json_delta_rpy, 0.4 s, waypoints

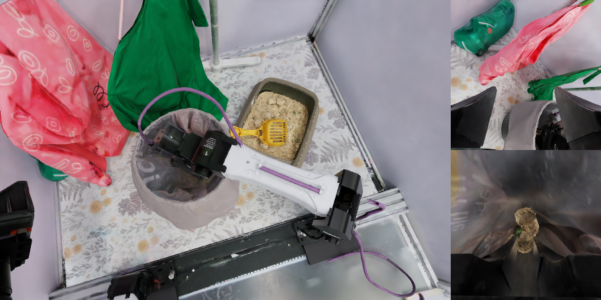R 286 44 148, 23 31 -92, 77 -64 -2, 23. L 241 334 415, 89 35 -30, 46 -65 61, 87. Camera 144 -1 767, 26 -7 -96, -27 -96 0

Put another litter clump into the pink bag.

{"right": {"position": {"x": 10.1, "y": 14.2, "z": 16.5}, "rotation": {"roll": 3.8, "pitch": -4.3, "yaw": 0.3}, "grip": 0.19}, "left": {"position": {"x": 0.0, "y": 0.1, "z": -0.1}, "rotation": {"roll": 0.1, "pitch": 0.0, "yaw": 0.0}}}
